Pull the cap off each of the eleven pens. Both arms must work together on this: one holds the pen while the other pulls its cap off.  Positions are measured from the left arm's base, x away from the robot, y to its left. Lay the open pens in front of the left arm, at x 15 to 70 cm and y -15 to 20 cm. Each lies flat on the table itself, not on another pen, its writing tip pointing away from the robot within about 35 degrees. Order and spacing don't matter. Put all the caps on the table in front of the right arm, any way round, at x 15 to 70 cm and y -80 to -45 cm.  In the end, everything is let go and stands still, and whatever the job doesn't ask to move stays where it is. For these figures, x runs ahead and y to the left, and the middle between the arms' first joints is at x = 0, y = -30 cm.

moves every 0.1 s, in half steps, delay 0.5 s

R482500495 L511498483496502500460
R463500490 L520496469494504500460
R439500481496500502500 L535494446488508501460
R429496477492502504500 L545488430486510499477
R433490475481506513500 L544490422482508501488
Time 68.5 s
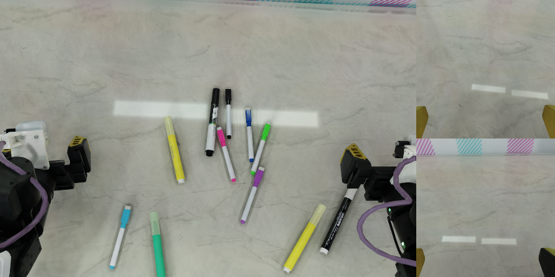C569 R572662313498539592600506500093 L424671316491549587600501510093

R441486477469508520500 L540498414476508501500
R449484484461510524500 L536508410470506503500
R449486486455510526500 L533514406468506506500
R449498478449508527500 L531518404466506506500
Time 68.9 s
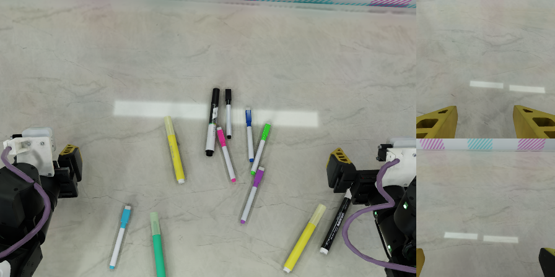C569 R564664311494541591600505504093 L429670312495551586600501505039

R446504469445506527500 L529514406466506508500
R444502467445504527500 L528508411470504505500
R438504465445502529500 L532498416472504505500
R436510463443500529500 L532494422476504505500
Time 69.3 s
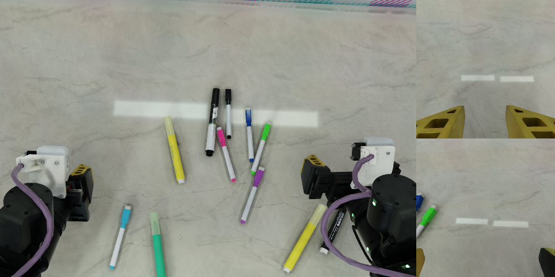C569 R553663309489553584599513504093 L438666301504557582600499495033

R436518461439498529500 L530494424478502505500
R452514466453500520500 L512494449486496505500
R450508466455500520500 L506504458488494505500
R448504467457498522500 L506506466492494502500
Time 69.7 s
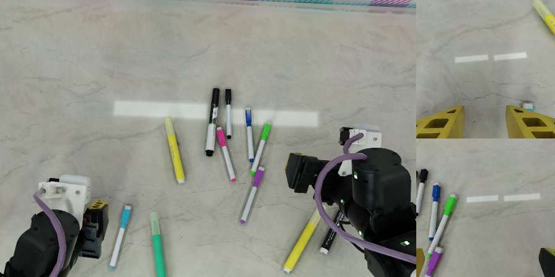C569 R545662308484569571597525498093 L447669287510570571599500486033

R453498474463498520500 L511504471
R453496474467498518500 L503504484498496502500
R455496472469498516500 L492506494498494504500
R457496476471498515500 L488510497498494506500
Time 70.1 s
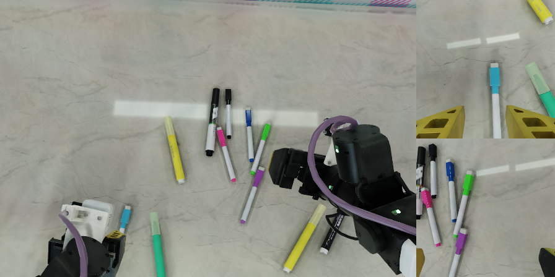C569 R538664305475581553593534491093 L454671276514578562598499479033

R463496480473500515500 L490510496498496506500
R471496481479500511500 L490510496500496506500
R471494483481500511500 L492506496
R471492485482500509500 L492506496
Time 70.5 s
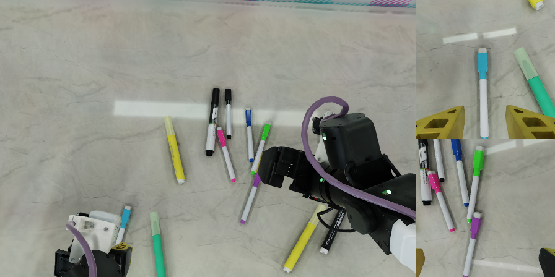C569 R532665303469586540591540486093 L456672271516579559598496479033

R469492487482500509500 L490504498
R469492487482500509500 L488504501502496506500
R475494487484498507500 L488504501502496506500
R483494489488500507500 L488504501502496506500
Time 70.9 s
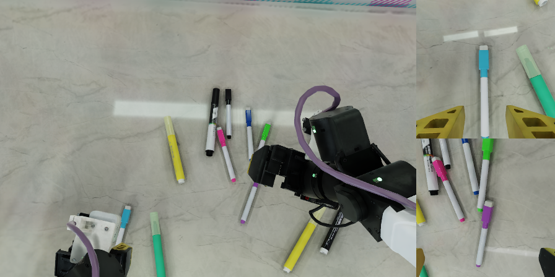C569 R528666301464588531589543482093 L456673271515580558598497479033

R488494491490500504500 L490504498
R490494493492500504500 L492502498
R490494493492500504500 L494502498
R490494493494500502500 L496502498
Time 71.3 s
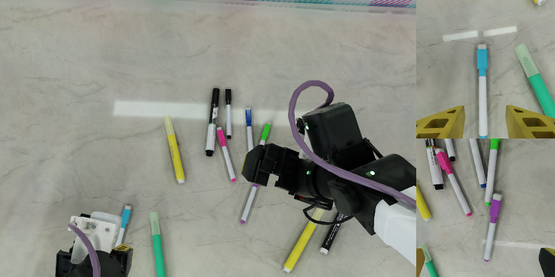C569 R525666300461588527587544480093 L457673271515580558598497479033

R492494494
R494496496
hold
hold
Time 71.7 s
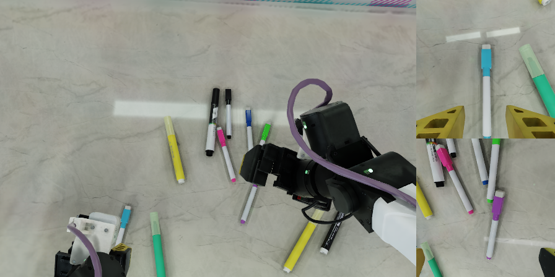C569 R524666300460588525587545479093 L456673271513580559598498481033

hold
hold
hold
hold
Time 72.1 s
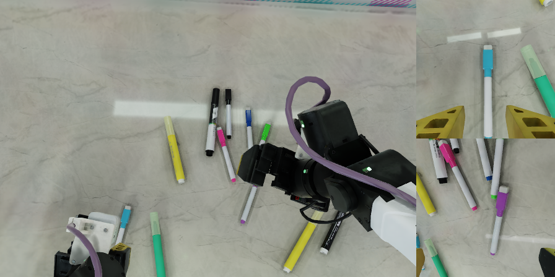C569 R523665299460588523586545478093 L455673271512579559598499481033

L502512500
L502526498
L504538498
L512532505504502494500
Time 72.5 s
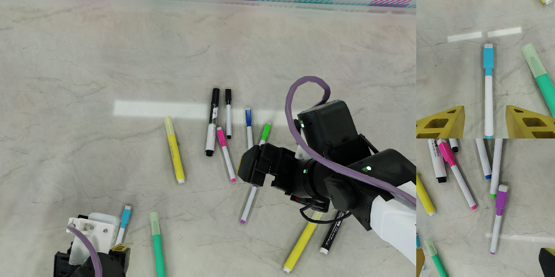C569 R523666299460589523586545477093 L455674271512580559598499481033

L521520513507502490500
L525506519509500486500
L527502519509500486500
L523504515507500488500
L523504515507502490500
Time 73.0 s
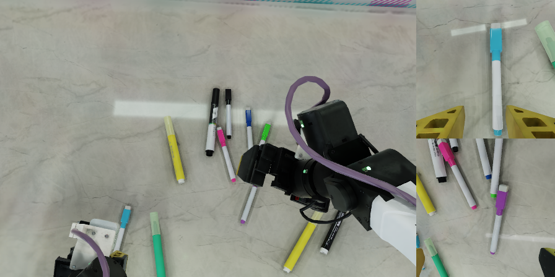C569 R523666299460589523586545477093 L453680268508583555598504480033

L523504513507502490500
L521502511506502490500
L514506507504502492500
L510512504502502494500
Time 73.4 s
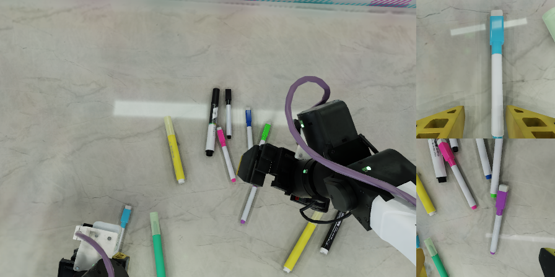C569 R523666299460589523586545477093 L453684268509583556598503480033

L508512502
L506510500
L504510496
L502512494
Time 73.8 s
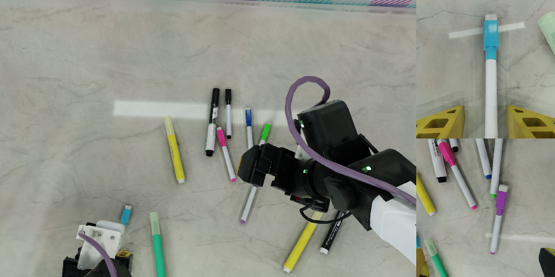C569 R523666299460589523586545477093 L454685269511581558598501480033

L502512494
L502510494
L500510494
L500510492
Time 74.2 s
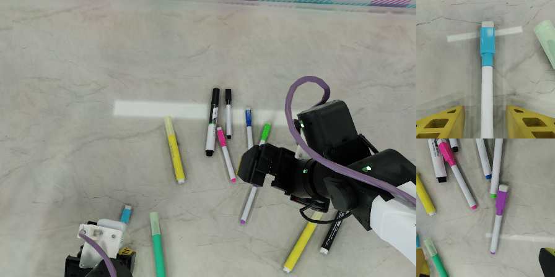C569 R523666299460589523586545477093 L455685270512579560598500481033

L500510492496502500468
L500512492496502500468
L500512492496502500487
L498510492494502500493
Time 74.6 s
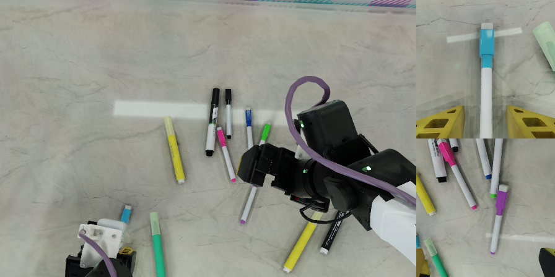C569 R523666299460589523586545477093 L456685271512579560598499481033

L498510492494502500493
L498510490494502500493
R490498500494498504460 L498498490494502500493
R480498499490498506460 L498486492494502502493
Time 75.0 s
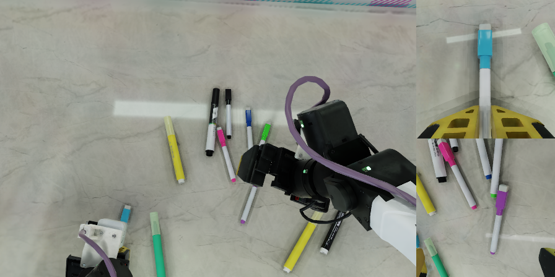C569 R523666299460589523586545477093 L456685271513579560598499481008

R460498494479498511462 L502460492494502502493
R447502483467498516482 L508432496
R441504473457498518491 L522414503502512508493
R442504467451498520500 L535406512511520513493
R446502463447498521500 L541416514517526523493
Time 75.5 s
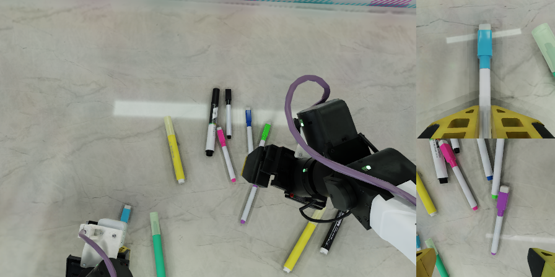C569 R522665300459588523586546478064 L456685271513579560598499481008

R448502459447498523500 L537424520522530531493
R448502455445498523500 L539430526524530535493
R448500451445496523500 L542436530526530537493
R446500451443496521500 L550438532528530537493
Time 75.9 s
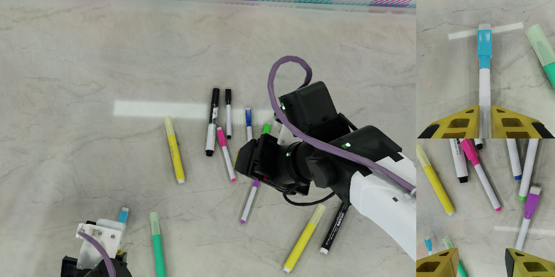C569 R514664302453587514583549475037 L457679269512581557597502478008

R445498449443496523500 L554438531530530535493
R445498445443498523500 L556440533530530533493
R449498440443498521500 L556442535527528529493
R463496448453500516500 L544448532523520521493
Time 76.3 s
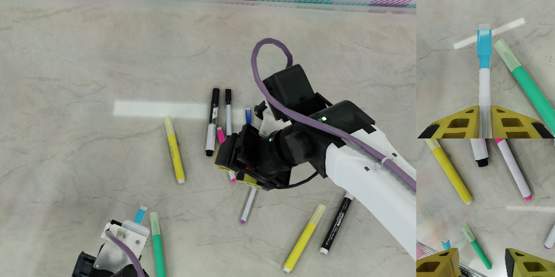C569 R505665302444583498578553466037 L464672270510580560591516462008

R470496451459500512500 L535450528521514513493
R476496453464500510500 L529454525518510507493
R476498457466500510500 L531454524516506505493
R480500461470500507500 L529456523516504501493
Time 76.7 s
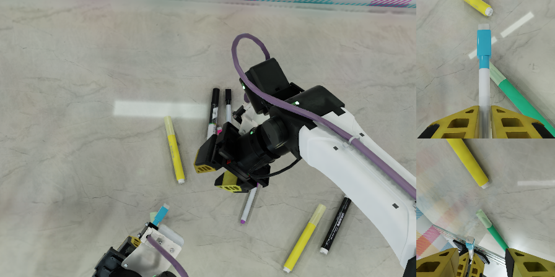C569 R496666299436574481574553458037 L472668272507576564578536449008

R484502465476500505500 L527456521514502497493
R488502469480502503500 L519458519514500497493
R488504469482502503500 L519460519512500495493
R490506468484502503500 L519460519512500495493
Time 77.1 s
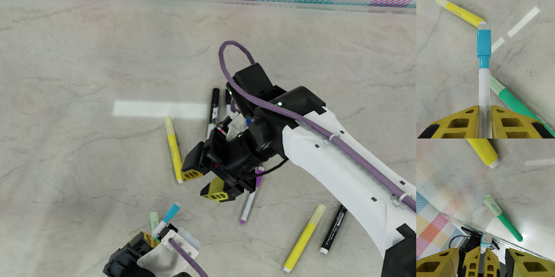C569 R490666294432568472571552452037 L475667273505574567570545445008

R492508466484500503500 L519460517512500495493
R494506466484500501500 L515466515510500496493
R499502470486500503500 L508480508506500498493
R503502474486500503500 L502490504
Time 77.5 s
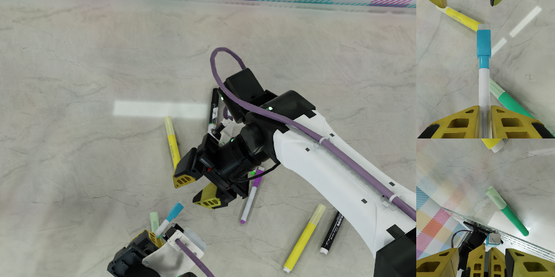C569 R487666292431565469570551450037 L476666273505573568568547444008

R507502476486502503500 L502494502
R507500478488500503500 L502496500
R507500476486500501500
R507498478488500503500
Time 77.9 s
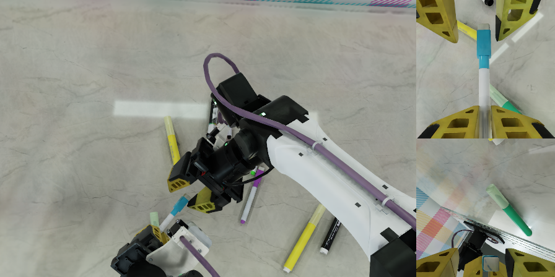C569 R485667290431565468570550449037 L478662275506570571569549446008

R505496480490500502500
R505496484492500500500
R502488494
R502488498
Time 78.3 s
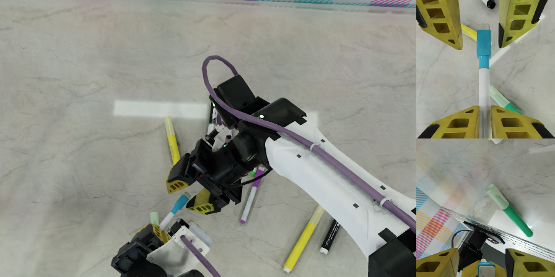C569 R485667290431564468570550449037 L479661276506570571568549446008

R502490498
R502490498
R502490500
R502490500
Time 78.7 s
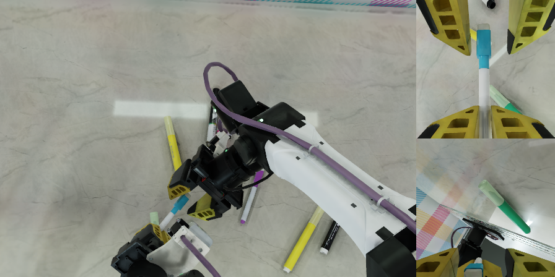C569 R485668287430562465570548447037 L479661276506570571568549446008

R500492502
R500496502
hold
R498498504
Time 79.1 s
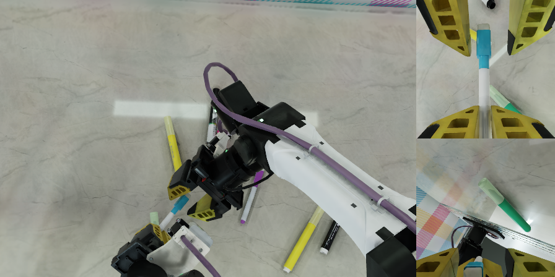C569 R485668287430562464570547446037 L479661276506570571568549446008

hold
hold
hold
hold
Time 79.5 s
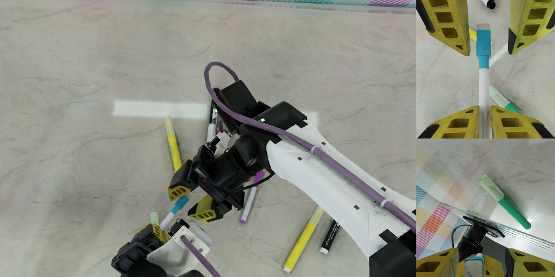C569 R485667287430562464570547446037 L479661276506570571568549446008

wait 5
R502502500500500500463
R502502500500500500463
R502502500500500500486
R502504500500500500490
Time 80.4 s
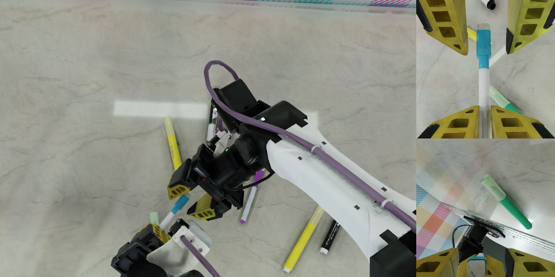C569 R485667287430562464570548446037 L479661276506570572569549446008

R502504500500500500490
R502504500500500500490
R512502509500504498490 L488500495498498504493
R521502517502506496490 L479502487496498510493
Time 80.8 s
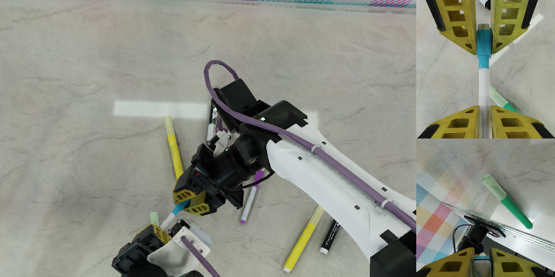C569 R485667287430562464569548446012 L479661275507570571568549446008

R531500524506508494490 L469506480493498518493
R542498536510510492490 L461508472491498524493
R551500550515514489490 L450514466487498531493
R557502561521516487490 L436522459486498539493
R563504551515514485490 L421522478487492527493
R562504531509510486490 L414514500492488508493
R569508521501512484490 L403512517496484496493
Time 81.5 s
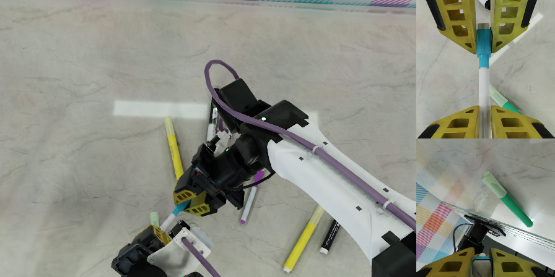C569 R486666287430562464569547446012 L479660275507570571568549445008

R577510518497512482490 L393522521494484492493
R581512516493514480490 L405530519491488488493
R583516510491514478490 L419530520491492484493
R580514508491514478490 L429528522491494480493
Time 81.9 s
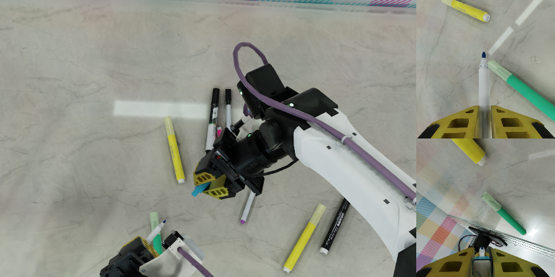C569 R494665295431567474567547442012 L473661271498574567562554442008

R578512508491516476490 L435526523491494478493
R581508510491516476490 L437526523493496476493
R581508510489518477490 L441528523493498474493
R581506512487520475490 L443528525493500472493
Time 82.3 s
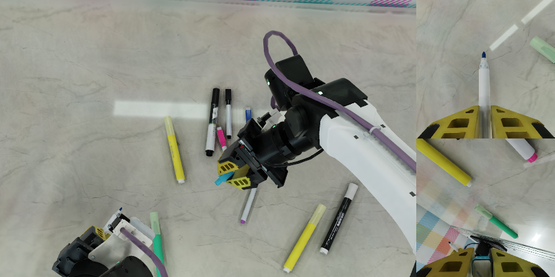C569 R505666300434572479565541435012 L454661275493575566572550451008

R581506514487520475490 L447524527495502472493
R581506514487520475490 L451522528497502470493
R581510512485522475490 L453520530499504470493
R583518510483522475490 L456518532500504468493
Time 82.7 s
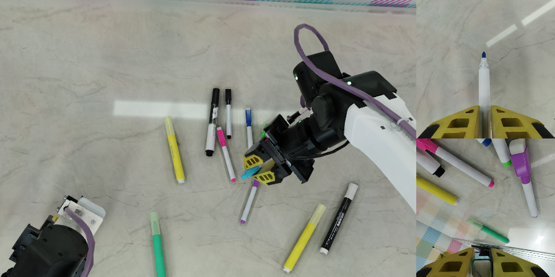C569 R517667302439577482562531428012 L438662279493577564582541460008

R581524510481522473490 L454520536500506468493
R581532510479522473490 L454516540502506468493
R580542508477522475490 L452506548509504470493
R578560504475520475490 L451498556515504471493
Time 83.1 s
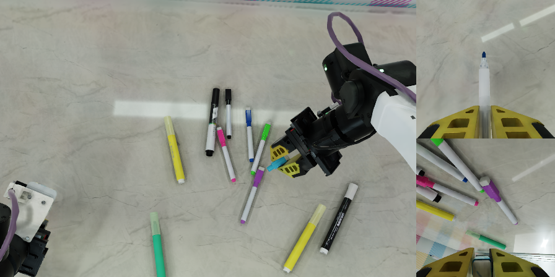C569 R529667306445582485556523421012 L423663282494580560590530469008

R576574500473520475490 L447500561517504473493
R566584499475518477490 L447516557515502475493
R554586499477516481490 L453526552515502477493
R538574498481510485490 L472518543515506483493
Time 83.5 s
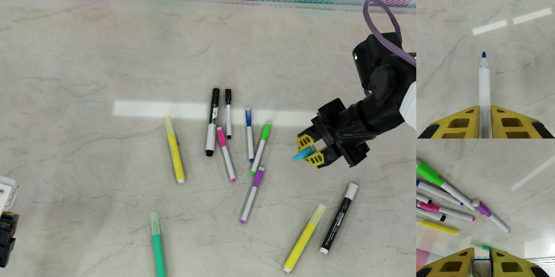C569 R541665310452587490549517414012 L410668284499584554596516477008

R528572497485506489490 L482520539515508487493
R520570497488504491490 L490520537518508491493
R518572497490504493490 L489528531516506491493
R518572491488504495490 L493524524514506491493
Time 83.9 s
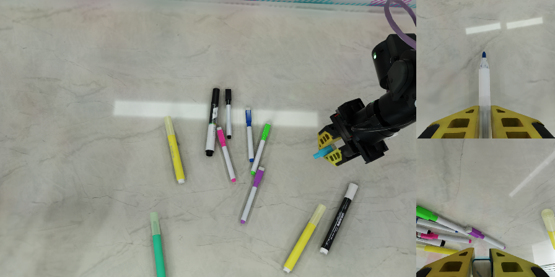C569 R552671311458590488541507409012 L399672288505584554599505484008

R515572487486504495490 L499526518512506493493
R513568487486502495490 L505528512510506494493
R511566487486502495490 L508530508510506494493
R511566483486502495490 L510534504508506492493
